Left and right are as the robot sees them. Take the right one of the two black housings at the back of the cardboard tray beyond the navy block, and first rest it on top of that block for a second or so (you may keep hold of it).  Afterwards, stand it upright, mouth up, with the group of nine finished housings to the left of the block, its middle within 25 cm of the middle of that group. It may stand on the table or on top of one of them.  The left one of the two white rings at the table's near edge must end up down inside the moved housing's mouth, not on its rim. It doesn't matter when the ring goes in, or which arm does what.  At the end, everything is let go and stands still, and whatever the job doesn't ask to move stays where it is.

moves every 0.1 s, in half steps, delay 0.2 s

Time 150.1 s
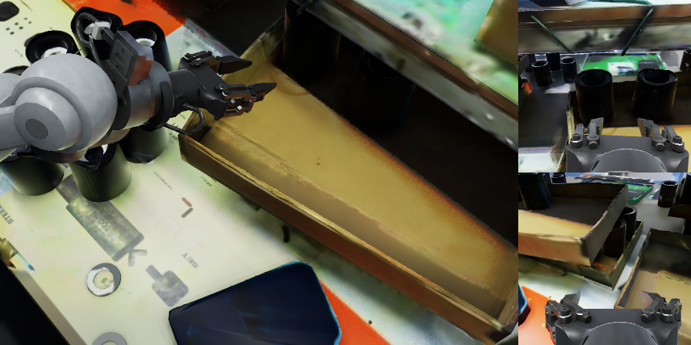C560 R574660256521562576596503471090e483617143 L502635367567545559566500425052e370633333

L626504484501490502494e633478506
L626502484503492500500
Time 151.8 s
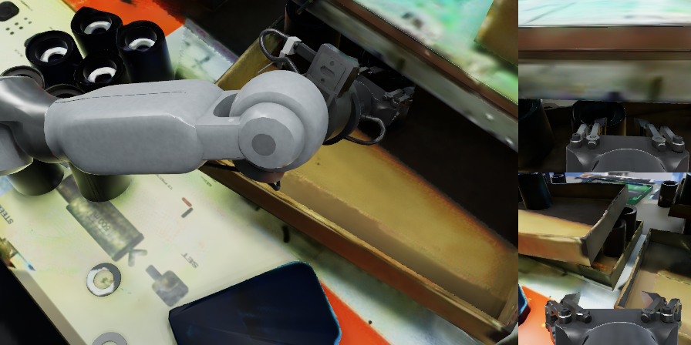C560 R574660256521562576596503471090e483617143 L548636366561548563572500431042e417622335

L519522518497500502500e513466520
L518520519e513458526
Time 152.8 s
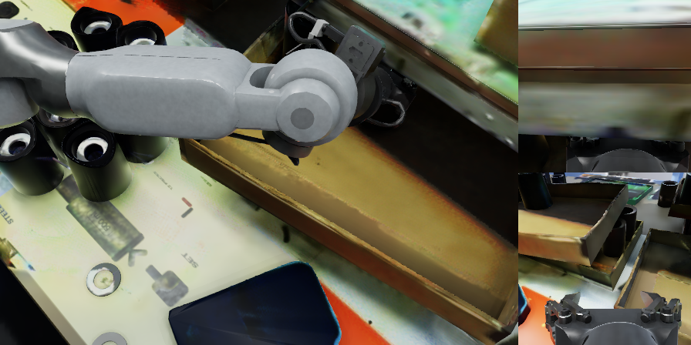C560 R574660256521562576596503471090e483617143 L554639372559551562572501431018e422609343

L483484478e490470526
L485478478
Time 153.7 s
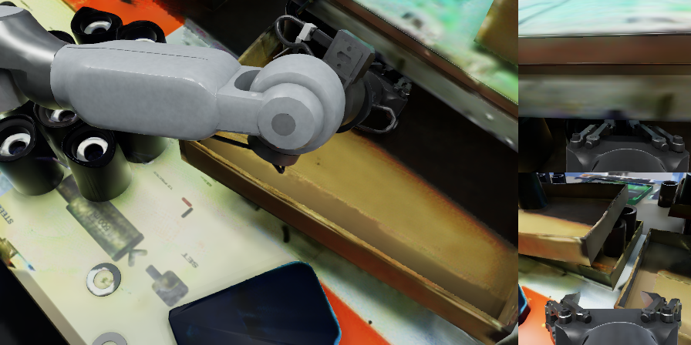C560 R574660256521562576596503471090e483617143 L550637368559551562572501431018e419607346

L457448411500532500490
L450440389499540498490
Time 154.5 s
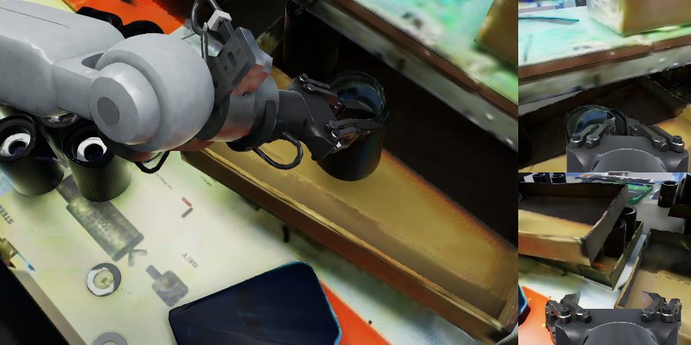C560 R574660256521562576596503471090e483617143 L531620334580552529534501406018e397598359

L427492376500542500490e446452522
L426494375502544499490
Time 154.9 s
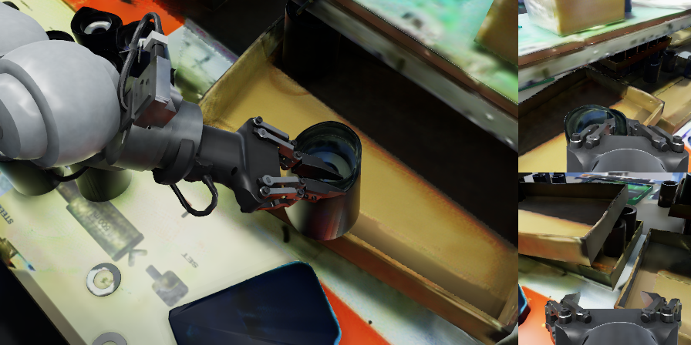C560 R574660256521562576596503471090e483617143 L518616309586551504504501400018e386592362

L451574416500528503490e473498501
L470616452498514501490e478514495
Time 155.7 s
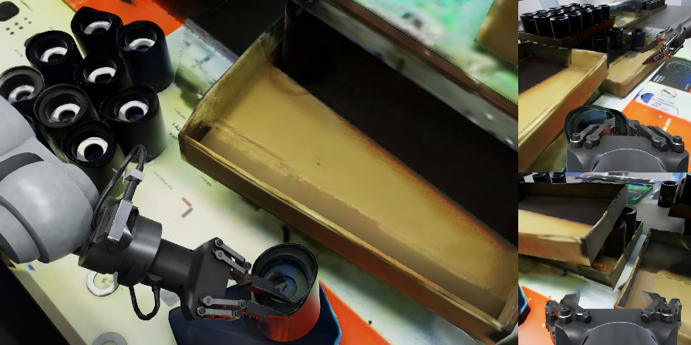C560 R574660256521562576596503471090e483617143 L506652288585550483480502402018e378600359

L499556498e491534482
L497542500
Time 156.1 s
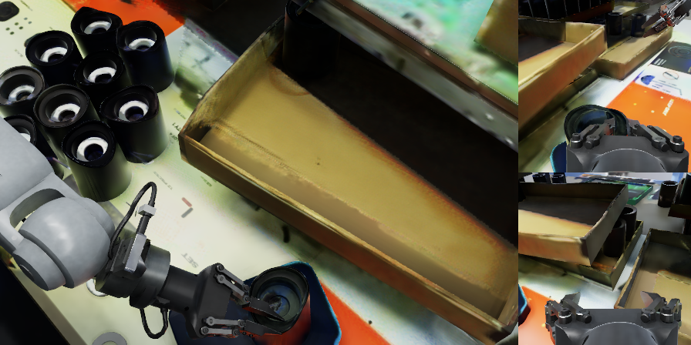C560 R574660256521562576596503471090e483617143 L505668288584551483480501402018e377607356

L499506498
L499506498
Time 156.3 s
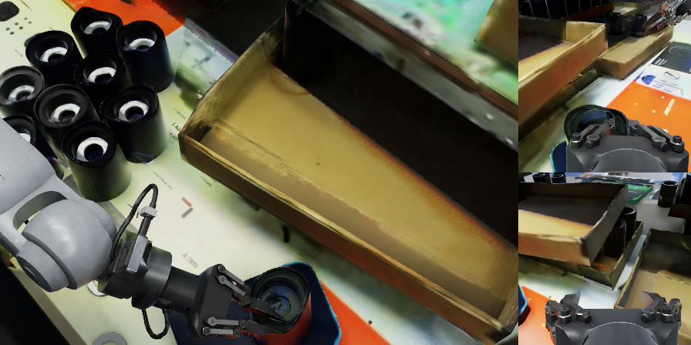C560 R574660256521562576596503471090e483617143 L505668288584551483480501402018e377608355

L497504500
L496504498
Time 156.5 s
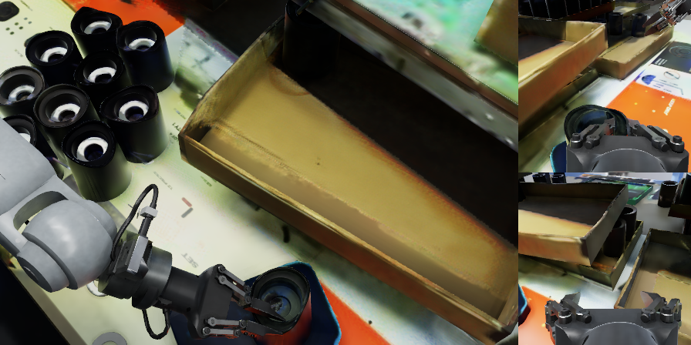C560 R574660256521562576596503471090e483617143 L505669288584551483480501402018e377608355

L498502497
hold
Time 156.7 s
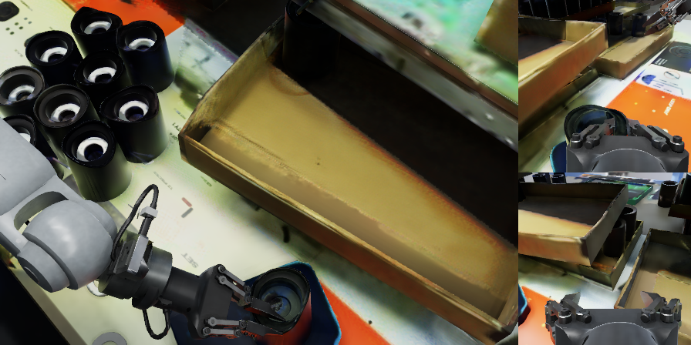C560 R574660256521562576596503471090e483617143 L505669288584551483480501402018e377608355

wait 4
L497474502500496500490
L494446505500494500490
L465452543500488497490
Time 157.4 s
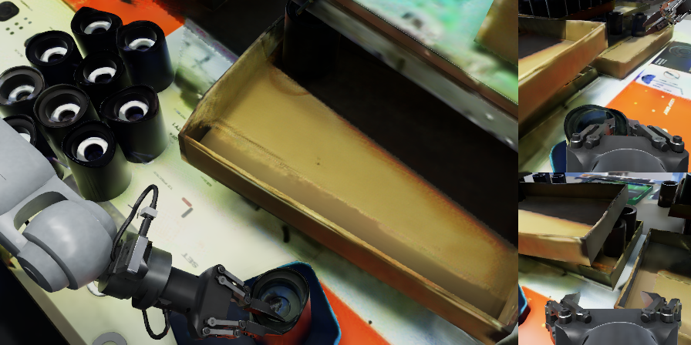C560 R574660256521562576596503471090e483617143 L505668288584551484480501402018e376608356

L441468580502482496490
L419492600502480499490e370470488
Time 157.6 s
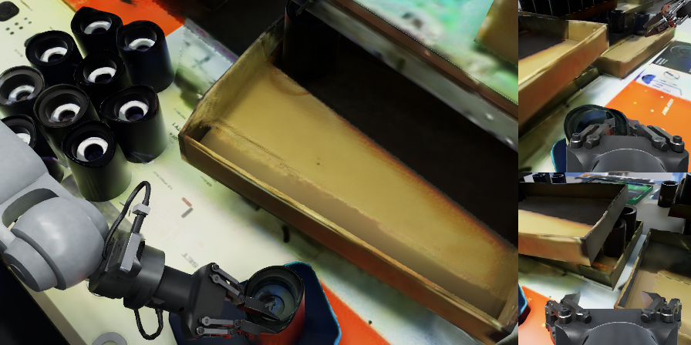C560 R574660256521562576596503471090e483617143 L503665289584552485483500401018e374606356

L419492590500482497490e370468475
L417496595500480497490
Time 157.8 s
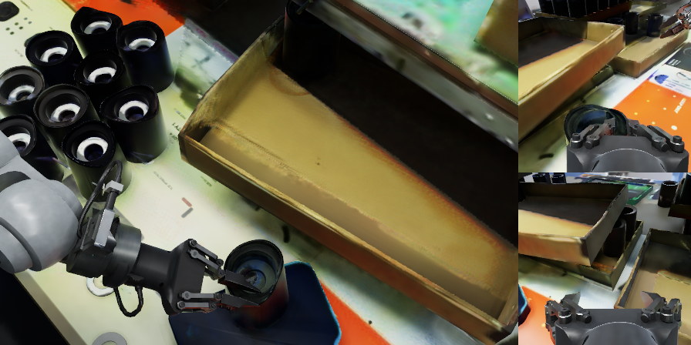C560 R574660256521562576596503471090e483617143 L495663298585552491489501401018e363603356

L418494593500480497490
L418502593500476497490
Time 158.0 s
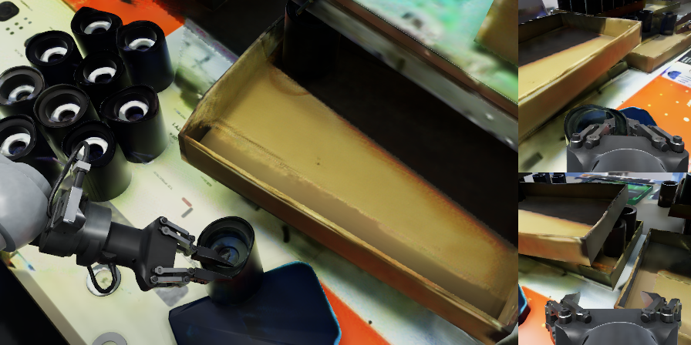C560 R574660256521562576596503471090e483617143 L486664307585552497496501400018e350599354

L416510590502474499490
L415520589500474500490e421460458
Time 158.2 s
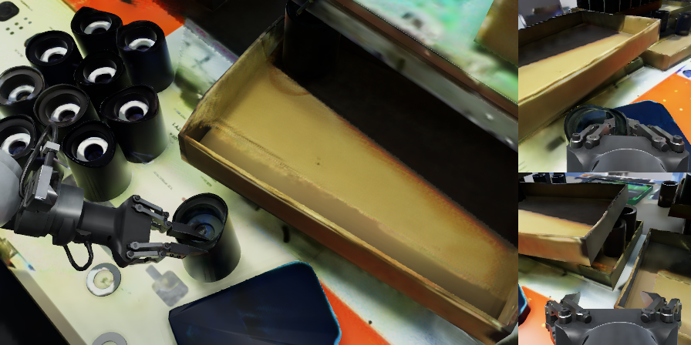C560 R574660256521562576596503471090e483617143 L478664317586552503504500400018e340593351

L416524590502472499490e431462458
L440524594502474499490
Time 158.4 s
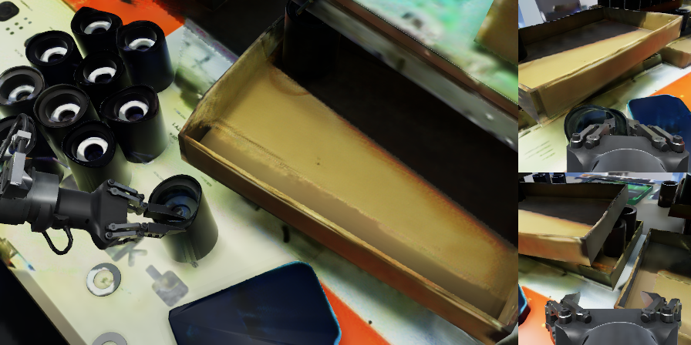C560 R574660256521562576596503471090e483617143 L469666325585552511513500401018e331588347

L462524597503478500490
L494516595504482499490
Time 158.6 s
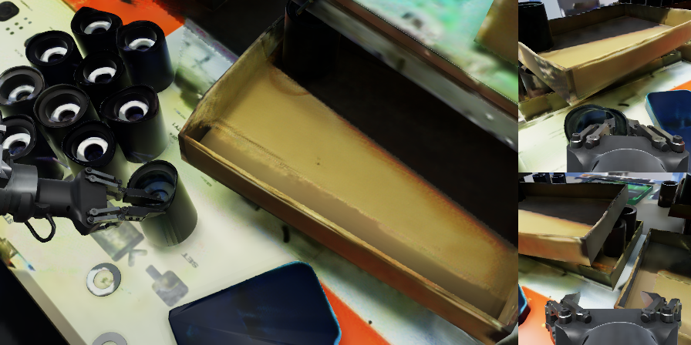C560 R574660256521562576596503471090e483617143 L461669334583552519522499402018e325585344

L510516587503486498490
L517514563503492498490
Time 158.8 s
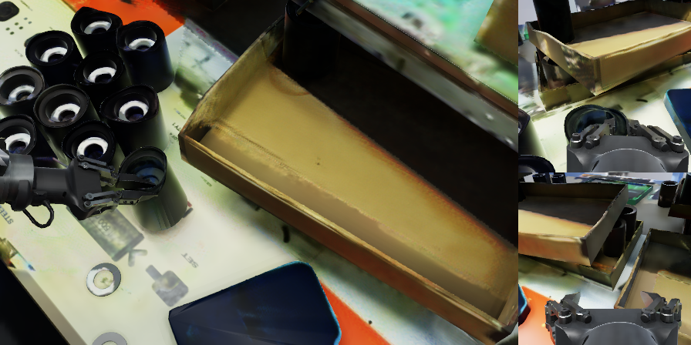C560 R574660256521562576596503471090e483617143 L458672342581552525529500404018e324584343

L511516545503494498490
L507508522502498499514
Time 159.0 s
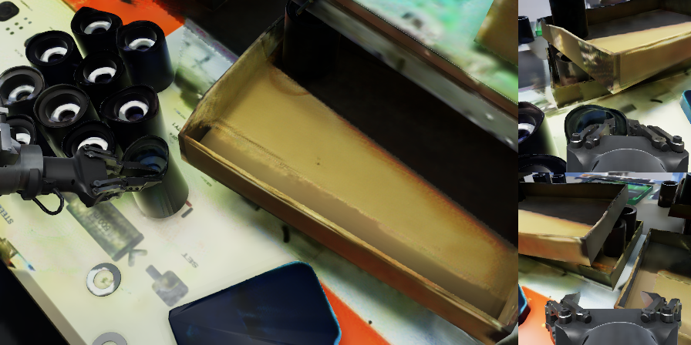C560 R574660256521562576596503471090e483617143 L458674349580552528533500406018e326585344

L504500512
L500498510503498500515
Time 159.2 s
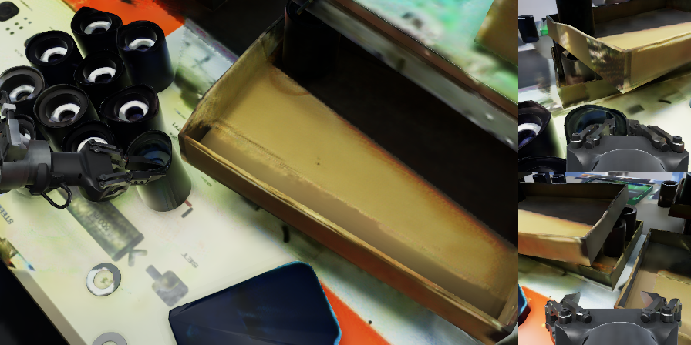C560 R574660256521562576596503471090e483617143 L459676352580552529534500406018e327586344

L503496508503498498507
L504494505
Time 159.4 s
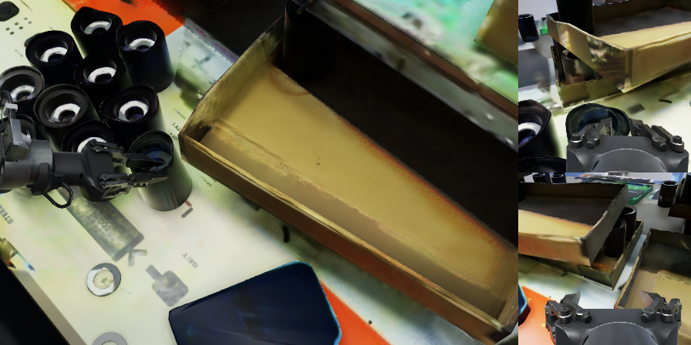C560 R574660256521562576596503471090e483617143 L459676352580552529534500406029e327586344

L501496504
L501498504
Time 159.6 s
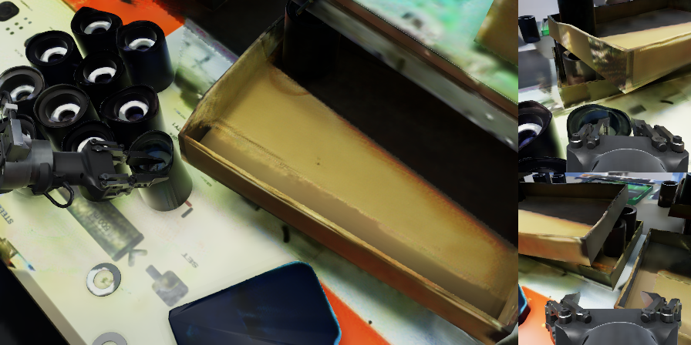C560 R574660256521562576596503471090e483617143 L459676353580552530535500406033e327587344

L501498504
hold
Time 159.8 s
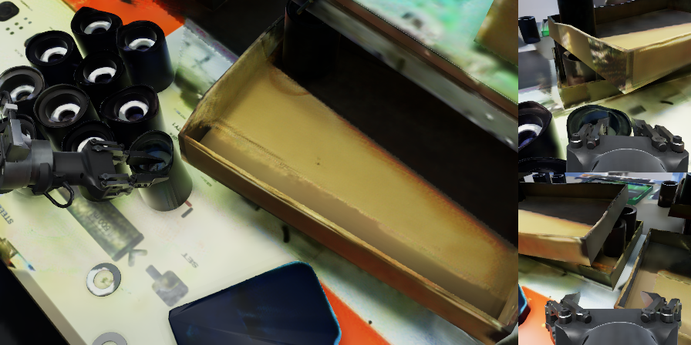C560 R574660256521562576596503471090e483617143 L459676353580551530535500406034e327587344

hold
hold
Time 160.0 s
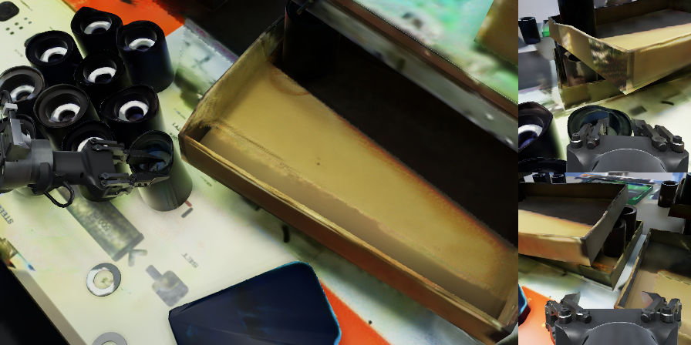C560 R574660256521562576596503471090e483617143 L460676353580551530535501406034e327587344

hold
L496476498498500504500
L489450496498500507500
L478448472496514511507
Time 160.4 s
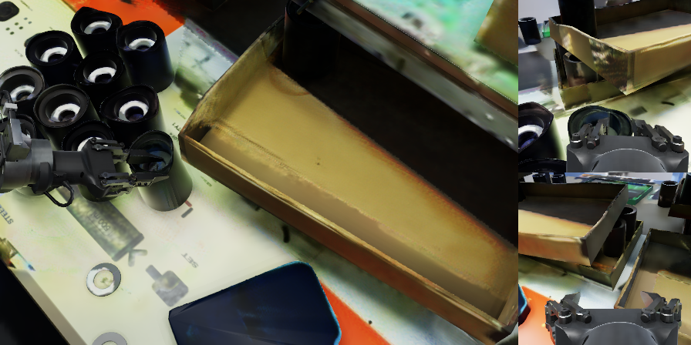C560 R574660256521562576596503471090e483617143 L459675353580552530535501406034e326586344

L465466443495528517507
L452502431495536522514
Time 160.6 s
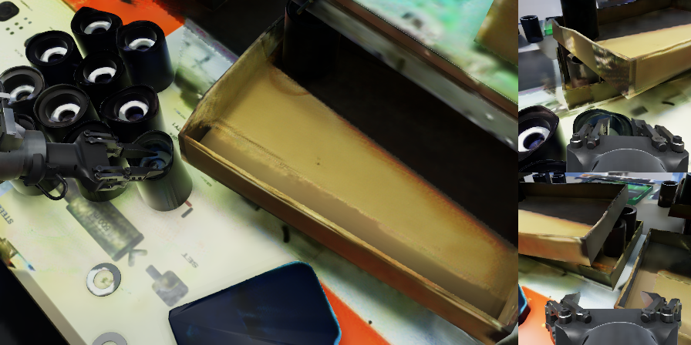C560 R574660256521562576596503471090e483617143 L457671352578555528534501406035e324582343

L452524423496540524511
L447552424497538525516
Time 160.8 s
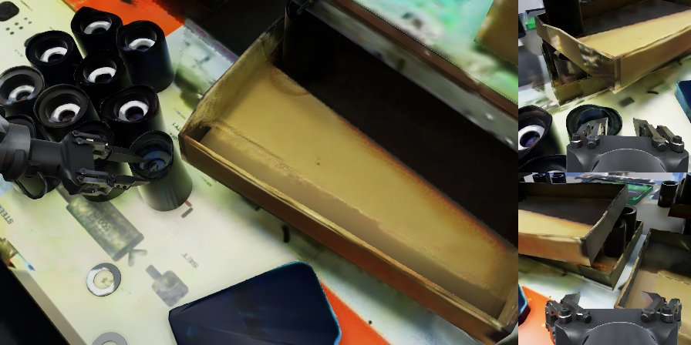C560 R574660256521562576596503471090e483617143 L453669346577561518523501403041e320577341

L446566423499538524511
L445580421500540526516
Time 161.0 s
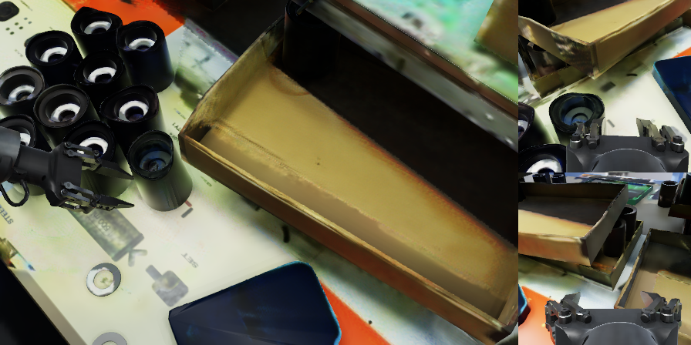C560 R574660256521562576596503471090e483617143 L448673338573568507508501400050e319575340

L442584421501540527511
L449582426502536524514
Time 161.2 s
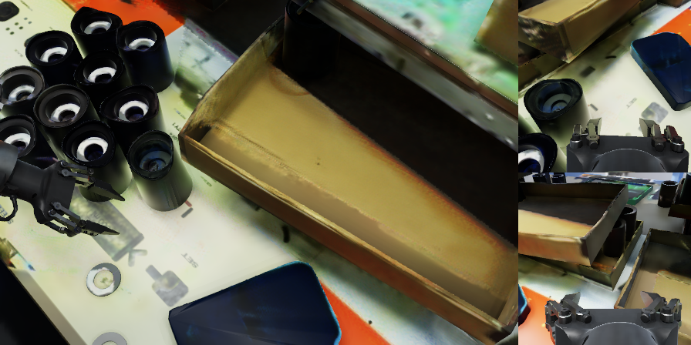C560 R574660256521562576596503471090e483617143 L443680330567574497493502400059e320576340

L452578431503532523509e520544509
L472568456501520514506e519546505
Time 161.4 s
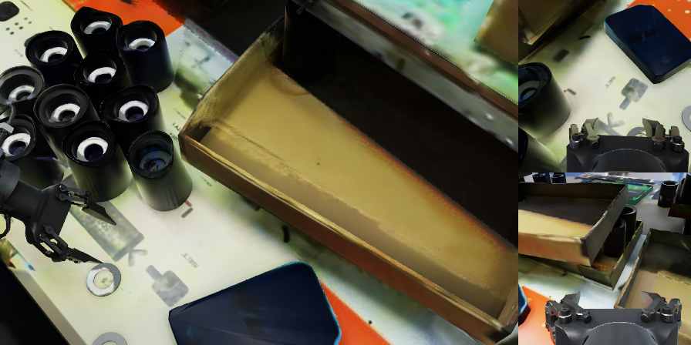C560 R574660256521562576596503471090e483617143 L437688323559580489479502402068e322579342

L494556479499506506500
L500532497
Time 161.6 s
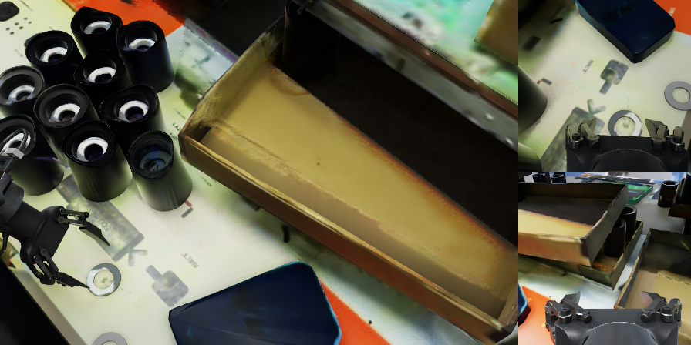C560 R574660256521562576596503471090e483617143 L433696317552584484469501405074e324583343

L499512498
hold
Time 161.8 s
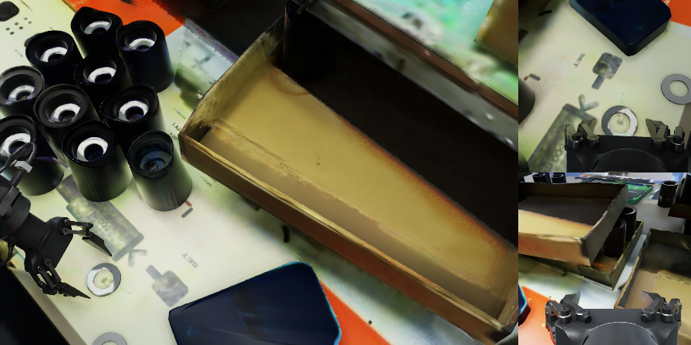C560 R574660256521562576596503471090e483617143 L433700315551585484468501405075e325586343

hold
hold
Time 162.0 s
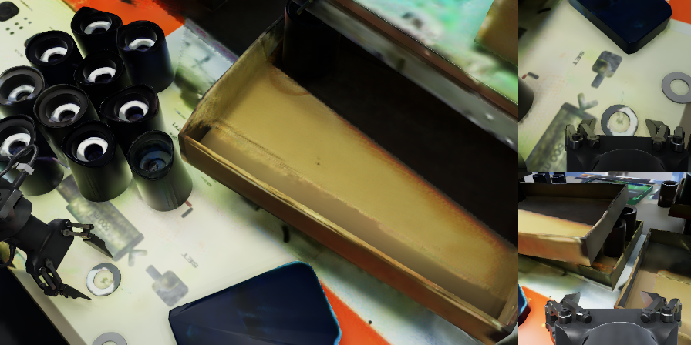C560 R574660256521562576596503471090e483617143 L433701315551585484468501405075e326587343

hold
L500508500500500500494
L500514503500500500494
L498512501500500500485
L498506501500500500488
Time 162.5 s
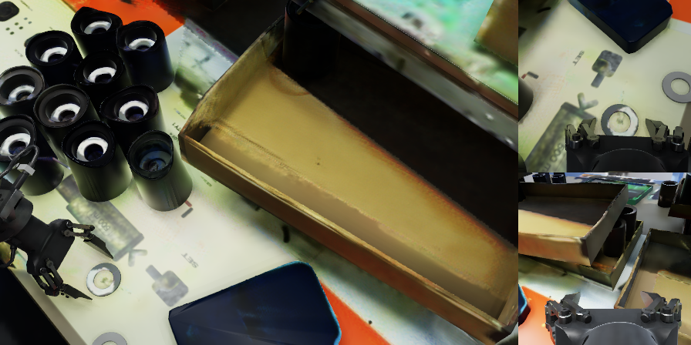C560 R574660256521562576596503471090e483617143 L433702316551585484468501405072e326587343

L500502500500500500482
L500500500500500500488
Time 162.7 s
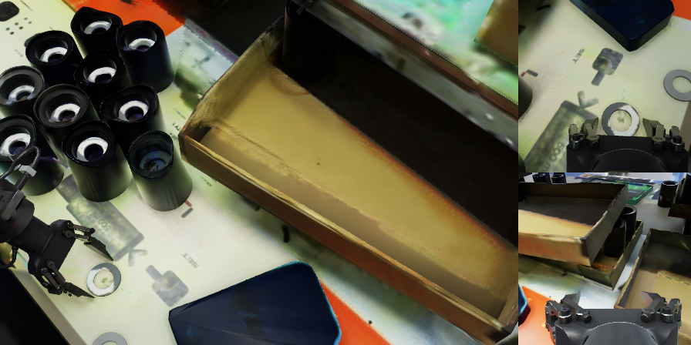C560 R574660256521562576596503471090e483617143 L433703316551585484468501405064e326588343

L500484500500500500492
L500468500500500500495
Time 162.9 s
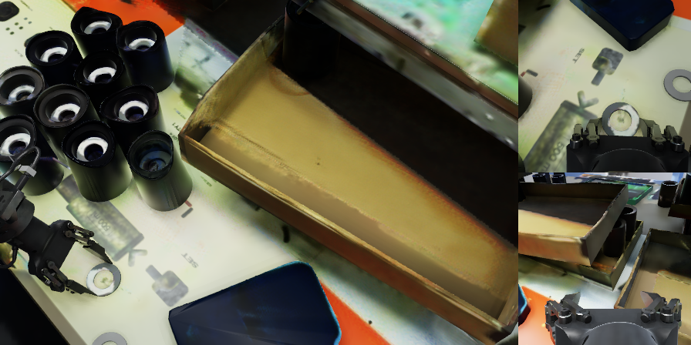C560 R574660256521562576596503471090e483617143 L433703316551585484468501405055e326588343

L503460500500500500495
L504460499500500500495
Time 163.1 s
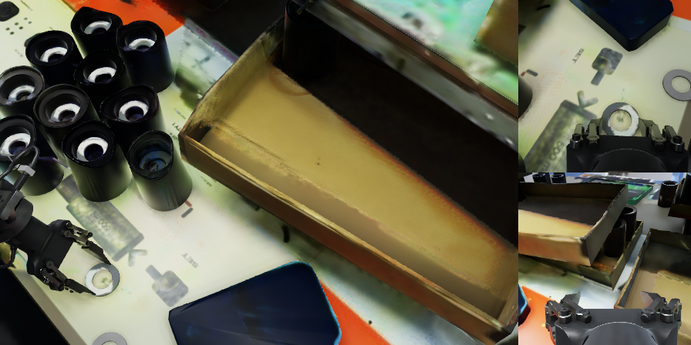C560 R574660256521562576596503471090e483617143 L433702316550585484468501405054e326587343

L504474499499502498505
L503488500
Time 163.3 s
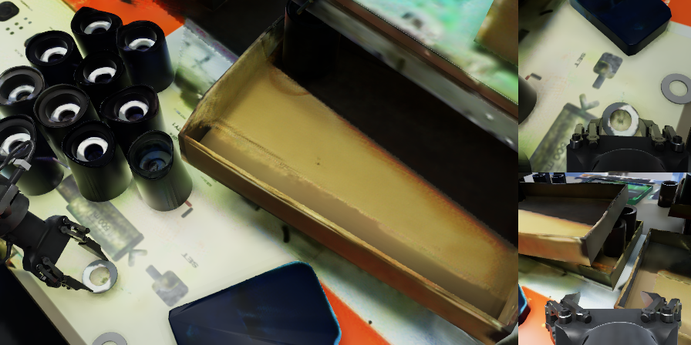C560 R574660256521562576596503471090e483617143 L433698316550585484468501405054e325585343

hold
hold
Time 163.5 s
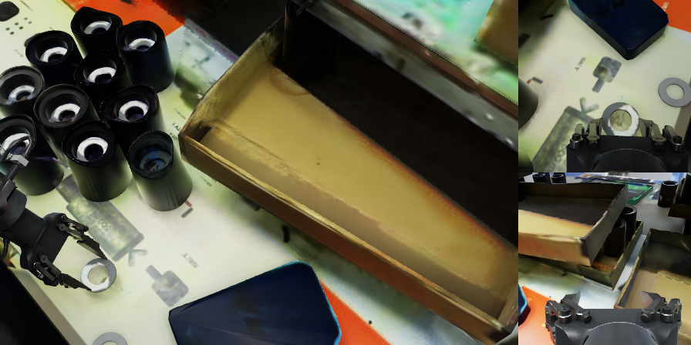C560 R574660256521562576596503471090e483617143 L433696315551585483467501406054e324584343

hold
hold
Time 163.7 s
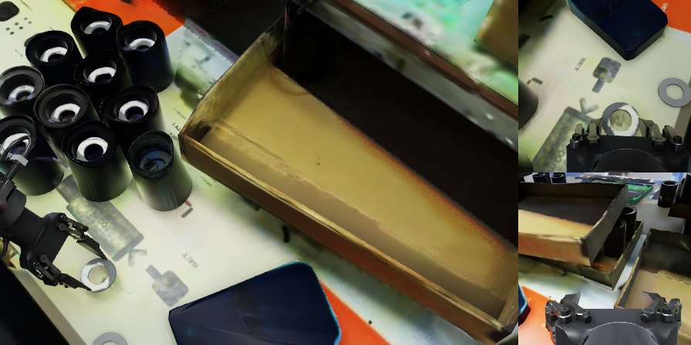C560 R574660256521562576596503471090e483617143 L433696315551585483467501406054e324584343

L506480521
L513462538
L524440565
L529428574
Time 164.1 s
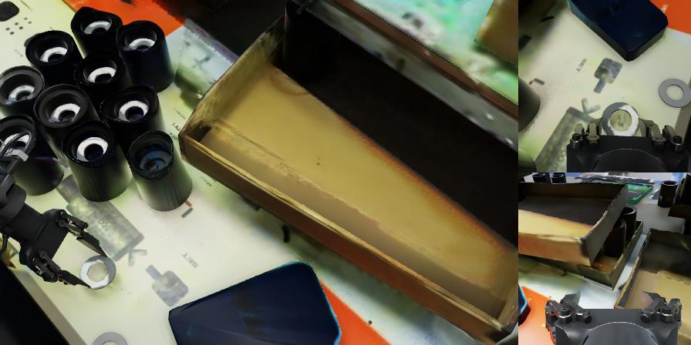C560 R574660256521562576596503471090e483617143 L433694318550585482467500406054e323583342

L531420588
L530422589
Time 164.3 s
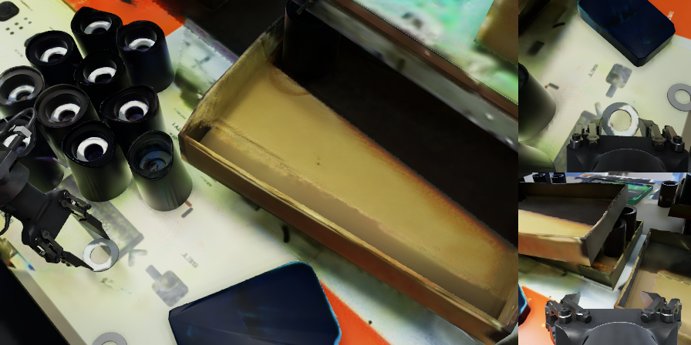C560 R574660256521562576596503471090e483617143 L436687324550585482467500406054e323581342

L532430598
L534436603
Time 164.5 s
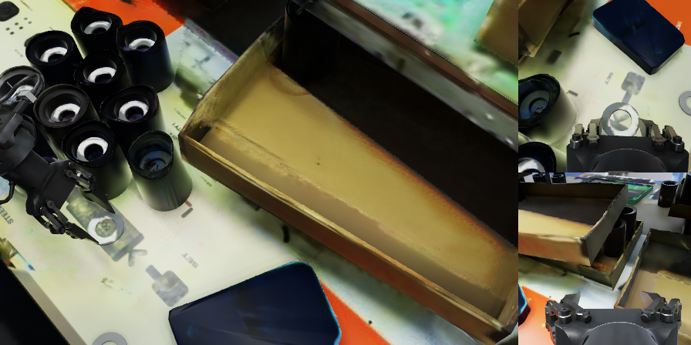C560 R574660256521562576596503471090e483617143 L438679332550584482466500406054e323579343

L536460607
L536478609
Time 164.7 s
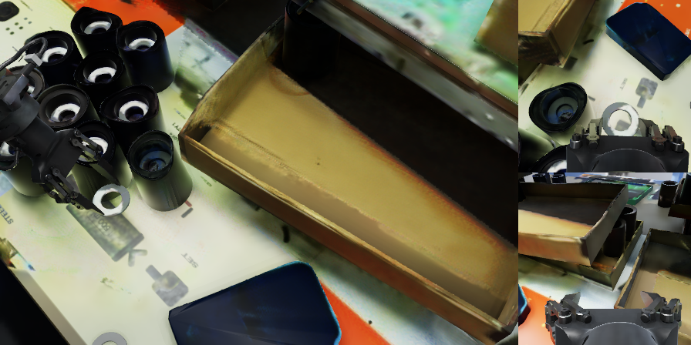C560 R574660256521562576596503471090e483617143 L441673341550584482466500406054e324578344

L527494588
L522496572
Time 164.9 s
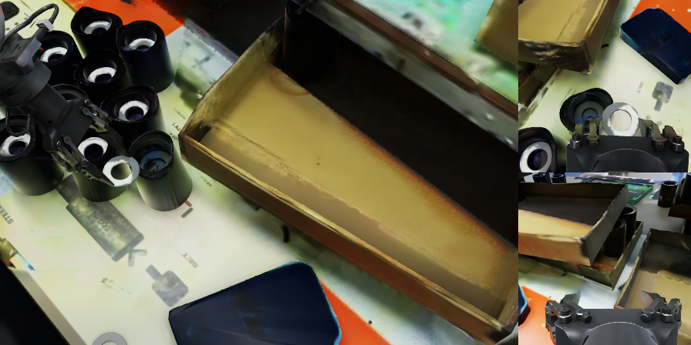C560 R574660256521562576596503471090e483617143 L445669351550584482466500406054e326579346

L511500537
L505500516
